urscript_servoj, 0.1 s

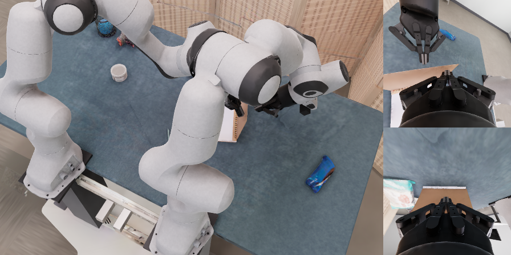R joints 1 20 -24 -124 40 108 -23, 451 -311 112, -18 62 -76, -95 -32 -4, 1. L joints -3 27 -45 -122 -40 152 25, 379 -259 150, -23 -60 -76, -93 -9 35, 1. Camera -355 -447 1271, 46 23 -86, 45 -89 0
servoj([0.0213, 0.3492, -0.4195, -2.1705, 0.7030, 1.8766, -0.3982]) # right
rq_move(251) # right
servoj([-0.0496, 0.4774, -0.7905, -2.1235, -0.7057, 2.6481, 0.4360]) # left
rq_move(251) # left

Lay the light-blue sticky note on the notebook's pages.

servoj([0.0254, 0.3885, -0.4143, -2.1081, 0.6736, 1.8442, -0.3557]) # right
rq_move(255) # right
servoj([-0.0718, 0.4686, -0.7662, -2.1149, -0.6363, 2.6300, 0.4413]) # left
rq_move(255) # left
